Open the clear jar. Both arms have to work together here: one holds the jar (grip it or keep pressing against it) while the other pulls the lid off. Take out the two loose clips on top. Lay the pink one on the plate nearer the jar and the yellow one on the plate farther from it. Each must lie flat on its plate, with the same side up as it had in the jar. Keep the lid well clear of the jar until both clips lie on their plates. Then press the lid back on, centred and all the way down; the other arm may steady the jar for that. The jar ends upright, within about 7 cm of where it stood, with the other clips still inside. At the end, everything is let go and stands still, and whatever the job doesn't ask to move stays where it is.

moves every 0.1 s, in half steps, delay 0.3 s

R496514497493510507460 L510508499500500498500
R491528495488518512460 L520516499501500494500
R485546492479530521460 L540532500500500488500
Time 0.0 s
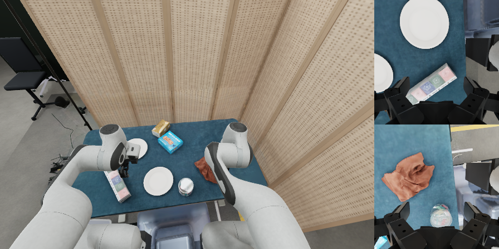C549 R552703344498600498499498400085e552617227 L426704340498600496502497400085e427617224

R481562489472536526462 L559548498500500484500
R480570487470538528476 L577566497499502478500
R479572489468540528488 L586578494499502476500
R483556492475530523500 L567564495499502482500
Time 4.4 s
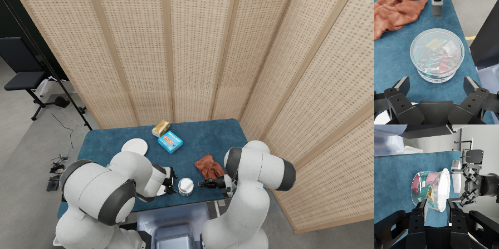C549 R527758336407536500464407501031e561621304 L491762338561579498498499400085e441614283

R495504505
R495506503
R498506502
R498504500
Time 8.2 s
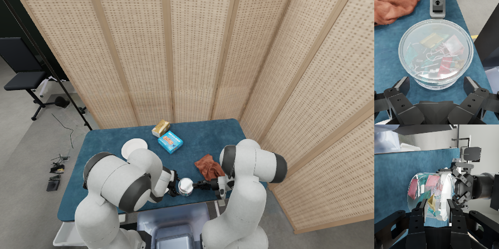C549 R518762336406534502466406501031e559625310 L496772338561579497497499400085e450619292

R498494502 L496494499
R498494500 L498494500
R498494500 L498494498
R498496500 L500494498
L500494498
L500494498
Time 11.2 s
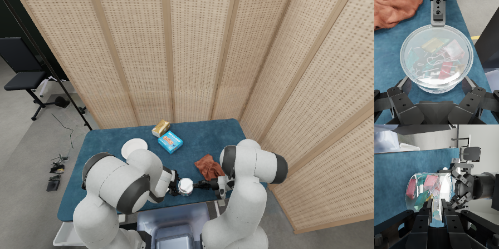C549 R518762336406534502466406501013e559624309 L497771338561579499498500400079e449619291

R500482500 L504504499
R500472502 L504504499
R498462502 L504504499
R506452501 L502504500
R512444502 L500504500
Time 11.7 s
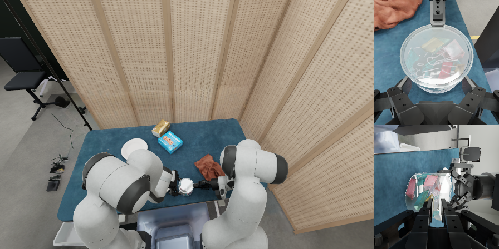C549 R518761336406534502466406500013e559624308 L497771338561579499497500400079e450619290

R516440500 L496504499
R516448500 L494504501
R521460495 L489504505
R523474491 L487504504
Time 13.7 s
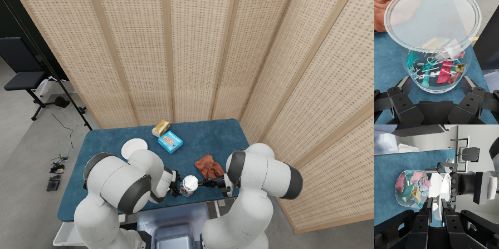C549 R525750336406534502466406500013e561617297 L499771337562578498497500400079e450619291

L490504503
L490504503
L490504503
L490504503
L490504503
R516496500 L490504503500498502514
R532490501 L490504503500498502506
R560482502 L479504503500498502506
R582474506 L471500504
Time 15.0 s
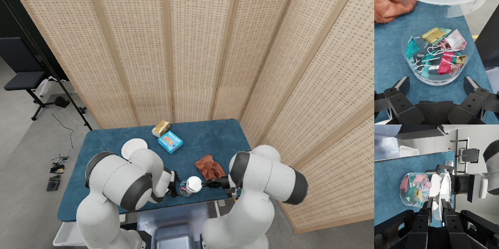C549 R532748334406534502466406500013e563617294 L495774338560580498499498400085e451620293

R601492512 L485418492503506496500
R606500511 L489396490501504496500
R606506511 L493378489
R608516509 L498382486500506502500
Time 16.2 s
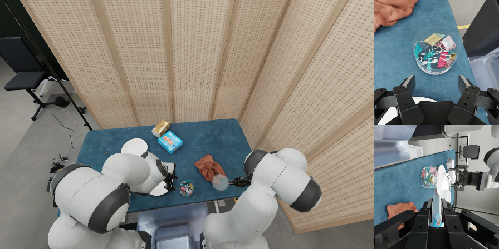C549 R572741335406535505465406502013e575620295 L489757338547587487491491401060e438612278

R509522505502492502490 L550474491493516533500
R509522505502494502490 L539488495494514531500
R507522505500494502490 L531496498494514531500
R504522503 L526498500494514531500
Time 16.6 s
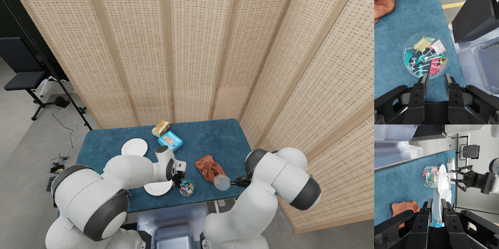C549 R574741335406535505465406502013e577621297 L496753335525594478484482403026e439612277

R500518500 L526494502496512526500
R498510500 L524496503496512526500
R496502501 L520496505498512526500
R495496503 L516498504498512528500
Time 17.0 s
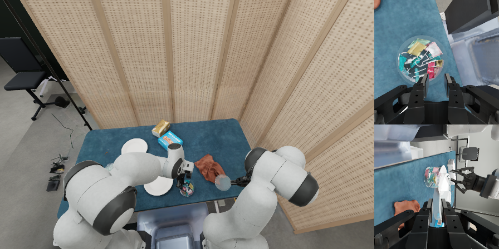C549 R576743335406534503466406500013e578623300 L499754334511595472480474405026e443613280

R495492503 L515496506498510526500
R498492502 L513492506501508520500
R498492502 L513486508504506513500
R498492502 L509480507507504509500
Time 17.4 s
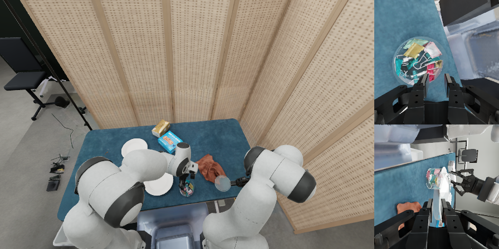C549 R576745335406534501466406501013e578625302 L501756334499594467478468408026e448616284

R498492502 L507476507507502507500
R498492502 L505474505507502507500
R498492502 L505474505507502507500
R498494500 L506474503505502507500
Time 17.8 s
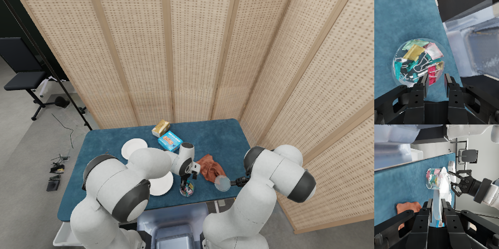C549 R576745335406534501466406501013e578625302 L501758334495594465478465409026e451618287

R496496497 L506478501506500503500
R496500497 L500482498
R497502495 L496488497
R497502495 L493494495
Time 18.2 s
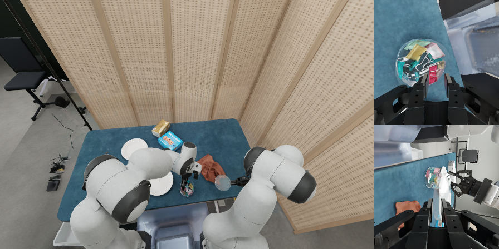C549 R576744336406534502466406500013e578624301 L503756335492594467478466408026e451617286

L491500495
L491504495
L493506495
R504502503 L496504499
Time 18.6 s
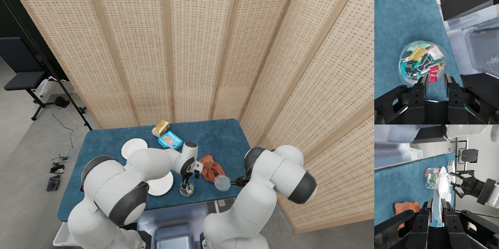C549 R575744336406534502466406500013e578624301 L503754335492595469478468408026e450617285

R504502503
R502502502 L501500506
L501500506
L501502506
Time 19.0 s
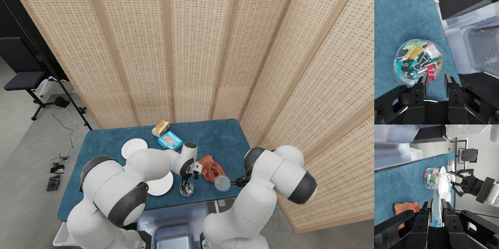C549 R575744335406534502466406501013e578624301 L502755334491594468478467408026e450617285

L499502504
hold
hold
hold
hold
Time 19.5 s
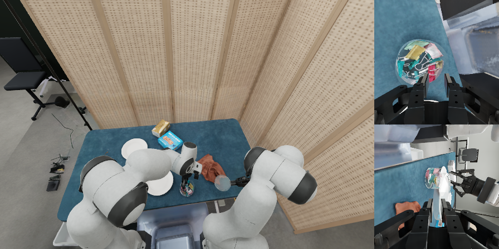C549 R575744335406534502466406501013e578624301 L502755334492595469478468408026e449616285

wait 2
L508508499498504500500
L514516498
L514526498
L517536496498506500500
L517546496
L515548496
L512546498
L512542498
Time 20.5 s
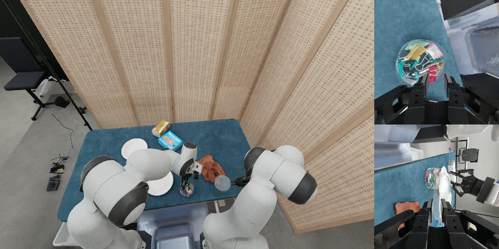C549 R575744335406534502466406501013e578624301 L502756334492595469478468408026e450617285

L512538498
L512530498
L512530498
L513534496
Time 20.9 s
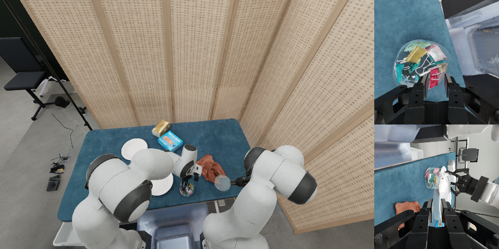C549 R575744335406534502466406501013e578624301 L503760334491595469478468408026e452618287

L513534496
L513534496
L513534496
L513534496
L512532498
L512532498
L512532498
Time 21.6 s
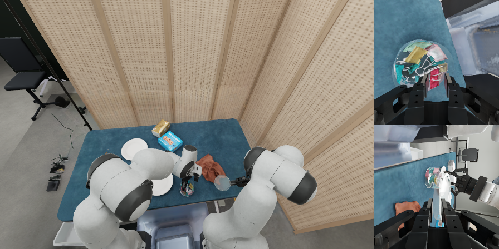C549 R575744336406534502466406501013e578624301 L502761334491595469477468408026e452619288

L512532498
L512532498
L512532498
L512532498
L512532498
L512532498
L506514499
L498496500498504500500
L498488500
L498482500
L504482501
L510484501
L514484502
L514484502
L512484502
L510484501
L508486501
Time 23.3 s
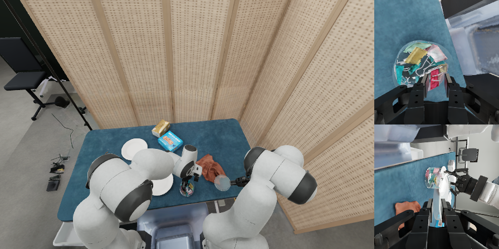C549 R575744336406534502466406501013e578624301 L503761334491595469476468408026e452619288

L508486501
L508486501
L506486501
L504488501
L500492500
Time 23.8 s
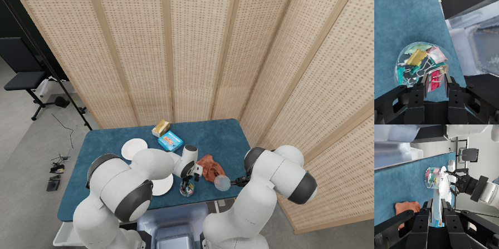C549 R575744336406534502466406501013e578624301 L504760334492595470476468408026e452619288

hold
hold
hold
hold
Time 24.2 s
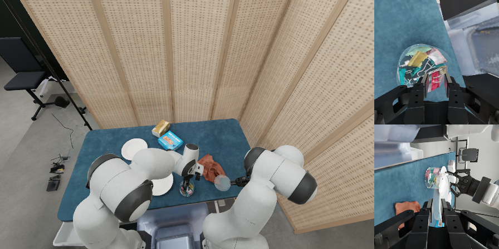C549 R575744336406534502466406501013e578624301 L505759334491594468475467409026e452619288

hold
L498510498
L498518498
L496524497
L496530497
L496534497500502500500
L498536498
L500538500
L502538500
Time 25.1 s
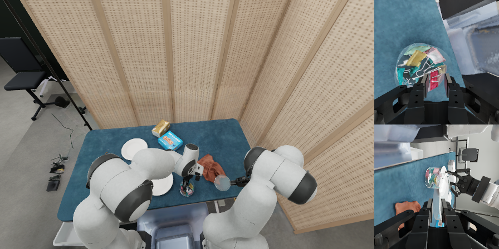C549 R575744336406534502466406501013e578624301 L504759334490594468475467409026e453619288

L504540503
L504536503
L504532503
L504532503
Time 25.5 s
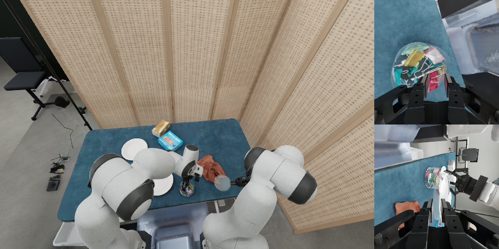C549 R575744336406534502466406501013e578624301 L503761333490594467475466410026e453619289

L504532503
L504532503
L504532503
L504532503
L504532503
L504532503
L504532503
L504532503
L504532503
L504532503
L502512500
L498492500502496498500
L503490505
L509486509
L512488514
L516488518
L514494516
L510502514
L507510509
